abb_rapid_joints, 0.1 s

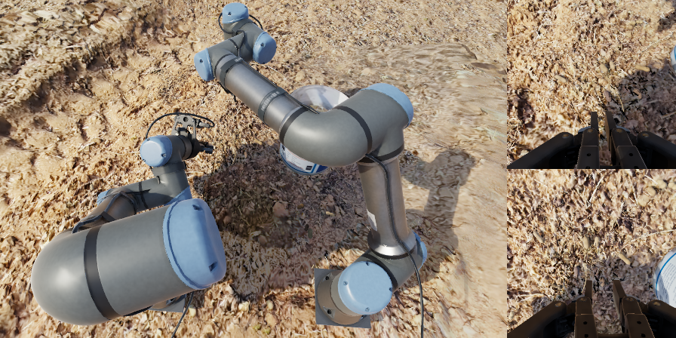R joints -50 -127 -61 -86 92 30, 628 97 235, -8 -2 -100, 16 -99 0, 24. L joints -67 -77 -152 -8 65 27, 440 203 192, 62 -19 -76, -23 -97 6, 10. Camera -125 2 1017, 50 2 -86, 7 -100 2
T_ROB_R: MoveAbsJ [-49.7,-126.9,-61.0,-86.0,92.4,30.2], vmax, fine, tool0;
T_ROB_R: g_MoveTo 23.7;
T_ROB_L: MoveAbsJ [-67.0,-76.6,-152.4,-7.6,65.0,26.6], vmax, fine, tool0;
T_ROB_L: g_MoveTo 9.9;

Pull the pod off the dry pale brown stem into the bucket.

T_ROB_R: MoveAbsJ [-48.9,-131.8,-62.1,-81.1,93.3,30.4], vmax, fine, tool0;
T_ROB_R: g_MoveTo 23.6;
T_ROB_L: MoveAbsJ [-69.2,-86.7,-154.3,5.6,64.7,25.5], vmax, fine, tool0;
T_ROB_L: g_MoveTo 10.1;
